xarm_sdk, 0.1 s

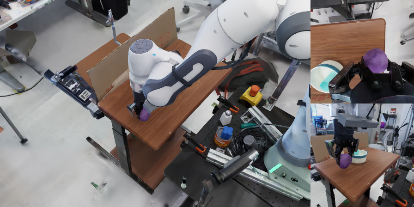R 513 235 86, 1 1 -100, 4 100 1, 55. Camera 57 665 966, 41 -45 -80, -73 -68 1
arm.set_servo_cartesian([513.3, 234.8, 86.0, 179.4, 0.8, 177.8])
arm.set_gripper_position(535)

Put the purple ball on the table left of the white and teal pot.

arm.set_servo_cartesian([563.7, 238.3, 77.6, 179.9, -0.1, 177.7])
arm.set_gripper_position(142)
